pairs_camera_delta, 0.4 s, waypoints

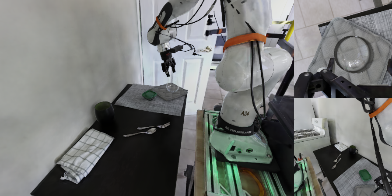R 174 -165 1017, 32 89 32, -57 45 -69, 83. Camera 556, -4 -84 -54

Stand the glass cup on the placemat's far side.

position x=+14 y=+38 z=+20 rotation rx=+0.8 ry=-1.0 rz=-0.5 grip=+1
